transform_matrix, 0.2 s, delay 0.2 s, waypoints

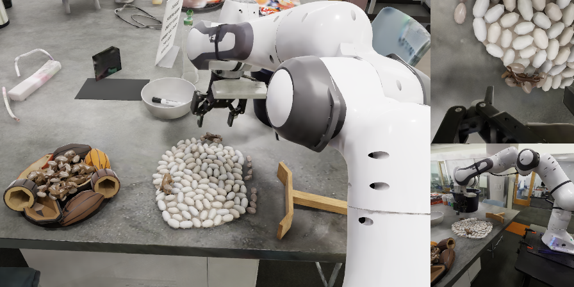R 711 192 71, -6 17 -98, -28 94 18, 83. Camera -124 199 717, 76 -1 -65, 0 -100 1
matrix: -0.960 -0.276 -0.055 0.711 -0.281 0.945 0.168 0.192 0.006 0.176 -0.984 0.071; gripper: 0.083

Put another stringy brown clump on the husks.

matrix: -0.961 -0.272 -0.050 0.709 -0.277 0.946 0.169 0.196 0.001 0.176 -0.984 0.058; gripper: 0.076
